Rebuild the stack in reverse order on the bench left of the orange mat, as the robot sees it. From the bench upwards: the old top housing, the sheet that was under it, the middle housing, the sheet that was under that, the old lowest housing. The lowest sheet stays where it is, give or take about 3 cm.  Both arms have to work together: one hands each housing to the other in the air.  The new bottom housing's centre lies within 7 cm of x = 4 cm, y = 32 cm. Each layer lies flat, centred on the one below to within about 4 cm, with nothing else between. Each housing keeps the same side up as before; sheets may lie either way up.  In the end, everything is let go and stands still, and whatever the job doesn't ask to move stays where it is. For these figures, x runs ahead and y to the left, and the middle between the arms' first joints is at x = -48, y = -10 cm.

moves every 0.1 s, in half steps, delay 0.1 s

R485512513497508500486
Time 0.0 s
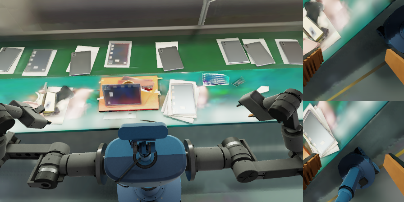C560 R612705353493595531572526435068 L368705343504595531579516440068

R466522529494514500486
R447536544490522502480
R432546554487528502484
R422556562486530501480
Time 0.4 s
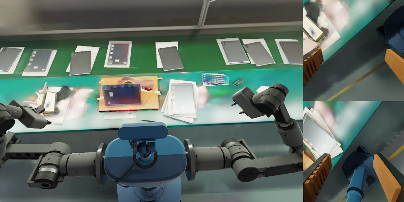C560 R604711359496596526560523423043 L368705343504595531579516440068

R420560565485532502485
R418560566485534502481
R415560566483534501485
R415560564483532501494
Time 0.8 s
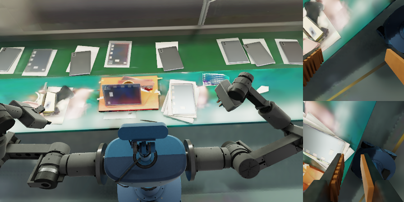C560 R588723373500599515535515408015 L368705343504595531579516440068

R414562565485534502500
R423554558487530502500
R428550553487526502500
R441538541490520502500
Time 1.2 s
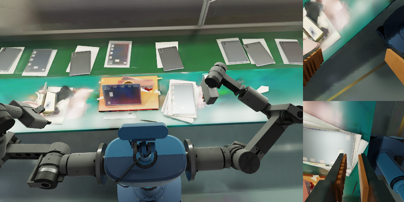C560 R572735387501600504510504401012 L368705343504595531579516440068

R455530529493514502500
R474516514496506502500
R487504502
R493498502
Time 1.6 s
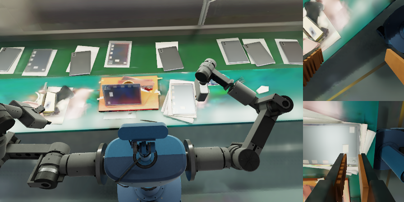C560 R566740392500600500500500400012 L368705343504595531579516440068

R493498502
R494498500
hold
hold
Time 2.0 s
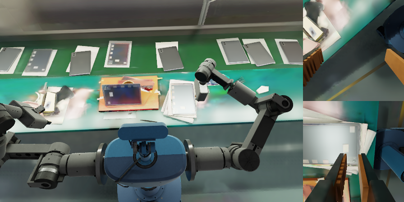C560 R565740392500600500500500400012 L368705343504595531579516440068

R490526496
R481550491
R471580487
R464602483
R462608479
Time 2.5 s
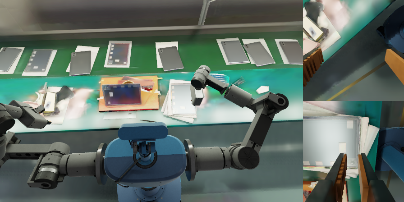C560 R560753390500600500500500400012 L368705343504595531579516440068

R464604481500502500500
R471582484
R478560488
R488528495
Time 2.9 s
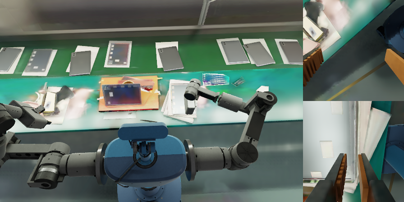C560 R554772387500600500499500400012 L368705343504595531579516440068

R497508497
hold
hold
R500512500
R499524499
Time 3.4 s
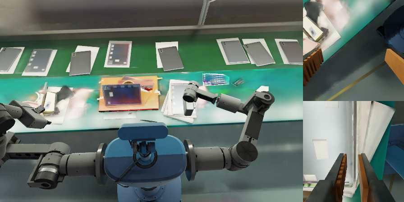C560 R553775386500600500499500400012 L368705343504595531579516440068

R499534499
R500540497
R501534499
R500524500
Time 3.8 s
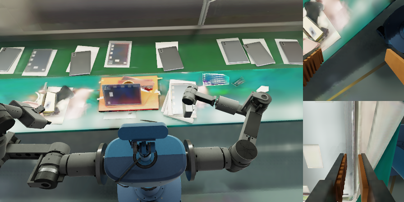C560 R553781386500600500499500400012 L368705343504595531579516440068

R500512500500500500488
R500504500500500500488
hold
hold
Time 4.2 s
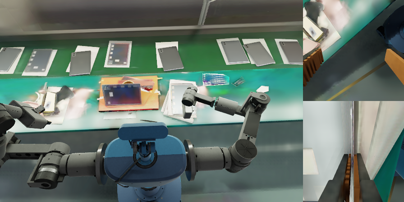C560 R553784386501600500499500400003 L368705343504595531579516440068

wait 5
R500474500 L517504505497494500488
R501448499 L533508511496490499488
R506420484500486500498 L552514517493486499485
R511402464500470500498 L566516519491480498488
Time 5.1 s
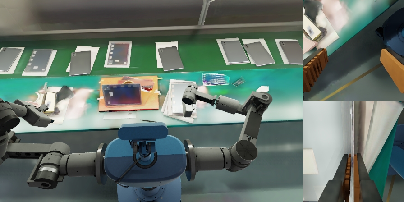C560 R552776385500600500502500400003 L372706344503596529582514445054

R516404452500458500498 L579520523489476498485
R520412445500450500498 L586522527486474498487
R517422448501448501498 L589522527486476498484
R512430454501448501498 L589524527487476499488
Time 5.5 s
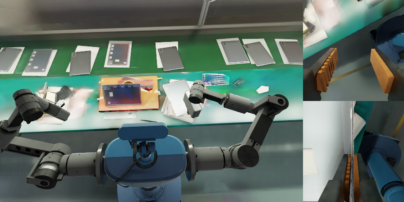C560 R555759376500600499530499405003 L387709349500598522591509459036

R501438460501448499498 L591524528487474499500
R491444468501448499498 L591522528487474496500
R476454476500448500498 L592524527487474496500
R464462481500448500498 L592524527487474499500
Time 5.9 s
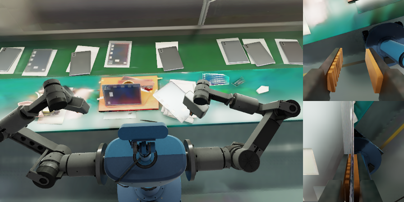C560 R555745367500600499569499427003 L409714356499599512598503481025

R447472487501446501498 L593524525487476499500
R437480492501446501498 L593522522489478498500
R428482496500448500498 L596522517491482498500
R421482498501448499498 L597522512493486499500
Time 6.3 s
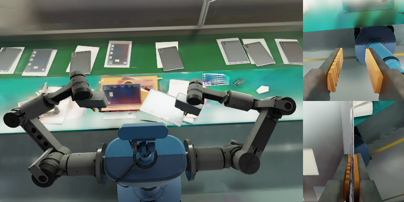C560 R544739364500600500592500461003 L429719361500600503600500499024

R419486497501450499498 L595520505496494499500
R421488498500454500498 L595520500499498499500
R438490500500464500498 L583516497
R453492501500474500498 L572514495
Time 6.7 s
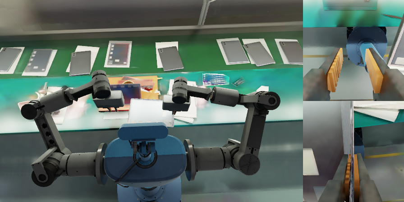C560 R529736364500600500600500493003 L446723362501600500600499505024

R476496500500488500498 L552510496
R493500499 L540508498
L520504499
L504502498
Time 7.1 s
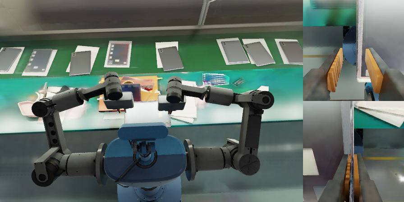C560 R523735364500600500600500504003 L459725361501600500600499504024

hold
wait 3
L501514499
L503530497
L501540496
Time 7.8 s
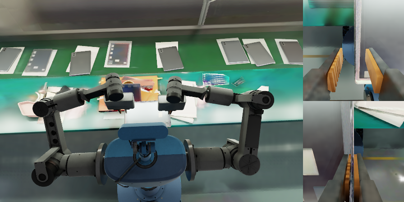C560 R523735364500600500600500504003 L459727361501600500600499505024

L501546496500498500500
L501538496
L501528496
L500514497499500501475
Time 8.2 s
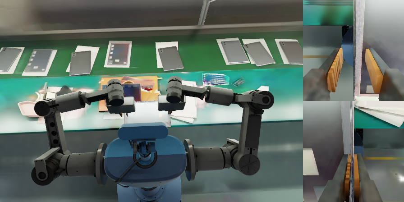C560 R523735364500600500600500504003 L460735360501600500600499506024

L500504500499500501475
hold
hold
hold
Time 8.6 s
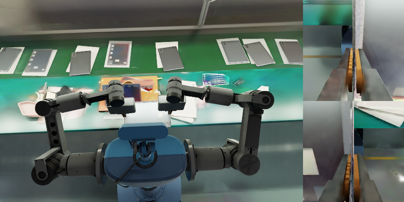C560 R523735364500600500600500504003 L460736360501600500600499505003

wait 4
R500500500500500500516
R500500500500500500516
R500500500500500500506
hold
hold
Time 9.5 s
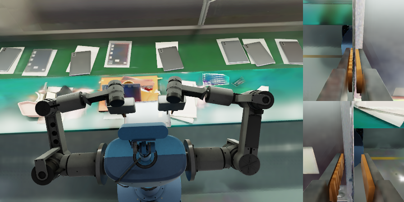C560 R523735364500600500600500504018 L460736360501600499600499506003

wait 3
R504474501
R509448502
R553462513 L473498500500494500498
R596484525500504500500 L446494500500488500498
R586516530500528500507 L414490500501482499498
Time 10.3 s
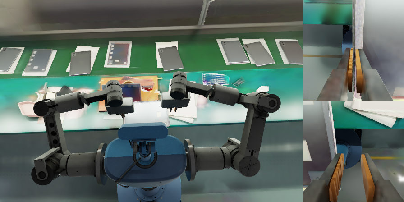C560 R530728366500600500600500504018 L456736360501600499600499509003

R561542528500548500506 L391488498501478499498
R534552522500552500500 L378488497500474500498
R518554519500554500500 L372488498500474500498
R511554515497552500500 L371486499500472500498
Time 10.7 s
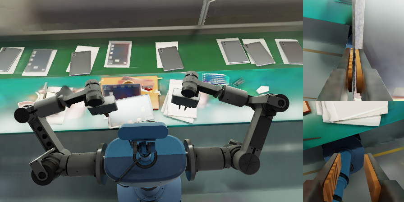C560 R542737372500600500595500470024 L433734360500600500597500525003

R509552517499552501500 L371486499500470500498
R508554515500554500500 L379490506501460499498
R509554514500554500500 L387494514501450499498
R511552515500552500500 L409498517500448500498
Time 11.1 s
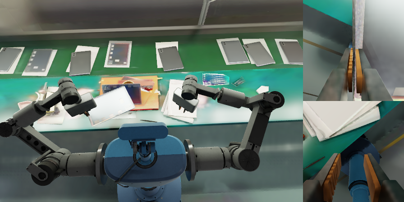C560 R543748375500600500575500434024 L406732360500600500587499550003

R509554517499552499500 L426500522500444500498
R508554515499552499500 L440502524500446500498
R509554514500552500500 L447502525499446499498
R511552515500552500500 L453508528499446499498
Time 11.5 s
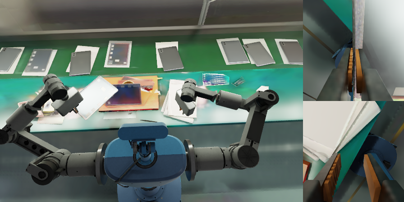C560 R545759378501600500543500410024 L391732365500600500559499580003

R511554515500554500500 L456514528500446500498
R508548512500548500500 L459528527500448500498
R508544512499542501500 L459544530500446500498
R506534511499534501500 L470580530500456500498
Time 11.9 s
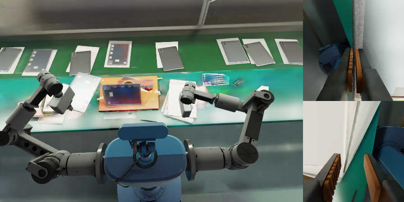C560 R547770381501600500506500400024 L381736371500600500522500598003

R505526507500526500500 L480610528500468500498
R503514503500514500500 L490624520500480500498
R500504500 L498628517500490500498
L504622514499494501498
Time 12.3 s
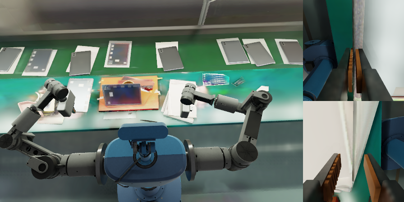C560 R548774383500600500489500401024 L378759377500600501500499600003

L502614513499494501498
L502586510500494500498
L502562504
L500530503
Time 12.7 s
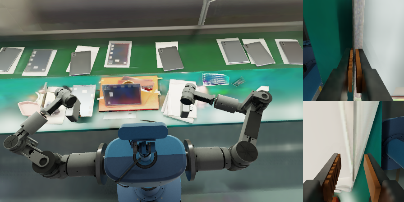C560 R548774383500600500489500401024 L378780379500600500496500600003

L501508501
hold
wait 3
R502514504 L500508500
R502528507 L500514500
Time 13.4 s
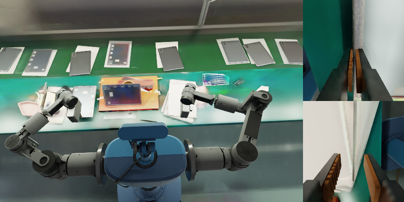C560 R548775383500600500489500401024 L378783379500600500496500600003

R502536507500502500500 L500518500
R500540508500504500500 L500520500
R502534507 L500518500
R502526504 L500516500
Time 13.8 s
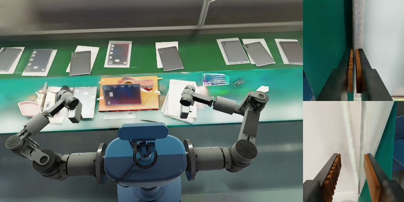C560 R549782385500600500487500401024 L378787379500600500495500600003

R499514501500502500476 L500508500500500500516
R500504500500502500476 L501502499500500500516
R500500500500500500492 L501500499500500500506
R500500500500500500492
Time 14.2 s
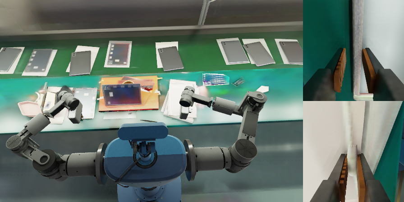C560 R549784385500600500486500401008 L378788380500600500495500600017

R500500500500500500492
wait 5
R500476503 L500474500
R500452506 L500446500
R502420510 L527420497500502494509
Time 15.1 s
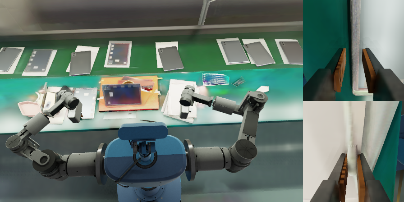C560 R549783385500600500486500401008 L378786380500600501496499600017

R502400510 L552404493499504489509
R502386513 L575402489499506486507
R501378514 L589404489498508485505
R499376513 L594406488499510483506
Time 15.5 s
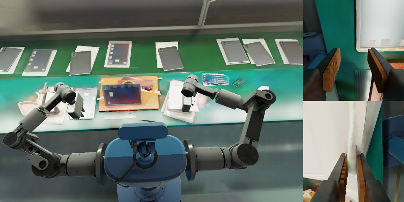C560 R549760388500600500486500401008 L390765378508600500498500600030

R499376513 L594408488499510483505
R501376514 L593408487499510483500
R499376513 L593406487499510483500
R499376510 L593406487499508483500
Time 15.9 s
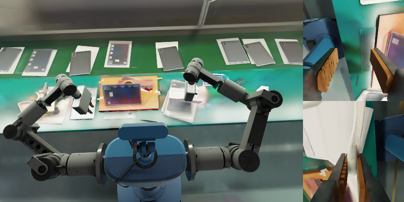C560 R550734391500600500486500401008 L410745375521598498506501600035

R499380510 L593410487499508483500
R473402476 L596408487499510483500
R448428442501502499492 L594408486499510483500
R432460420501504499492 L594408486499510483500
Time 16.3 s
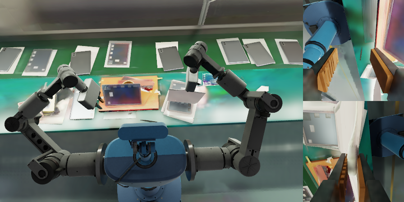C560 R546711388500600500485500401008 L430726373533594495512501599035

R428484410 L593410487499508483500
R415492415500502500492 L598410487498508485500
R404494427500504500492 L601414487498508485500
R402496457500504500492 L611436490498508487500
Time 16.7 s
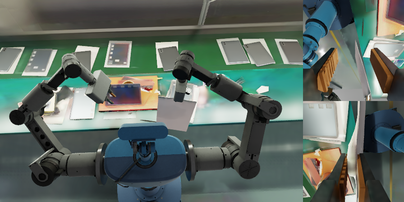C560 R529707370500600500482500402008 L451706370544589492518500598035

R402498484500504500492 L617456496500506492500
R420502493500504500492 L626476498
R446502497 L626494501
R473502497 L609502502
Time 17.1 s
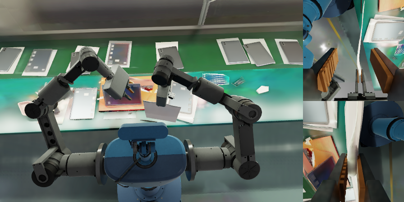C560 R511707366499600500479499402008 L476697370549586490521499598035

R491502498 L591502501
L559522497
L536542493
L527546494
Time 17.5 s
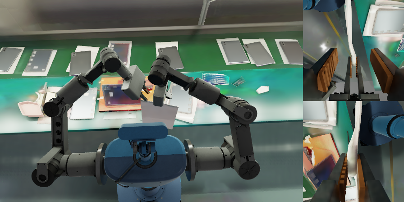C560 R508707366499600500478500402008 L493700370549586490521500598035

L525546493
L522542493
L520536496
L510520498500500500464
